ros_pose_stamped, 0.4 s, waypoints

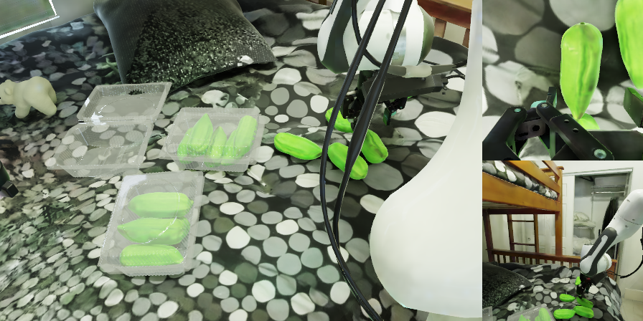R 571 59 79, 6 1 -100, -27 96 0, 70. Camera -250 176 724, 72 16 -67, 13 -99 -10
pose: {position: {x: 0.5711, y: 0.0585, z: 0.0794}, orientation: {x: -0.136, y: 0.990, z: 0.003, w: 0.033}}
gripper: {position: 0.0702}

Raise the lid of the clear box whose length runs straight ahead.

pose: {position: {x: 0.5560, y: 0.0562, z: 0.0935}, orientation: {x: -0.136, y: 0.991, z: 0.002, w: 0.017}}
gripper: {position: 0.0695}
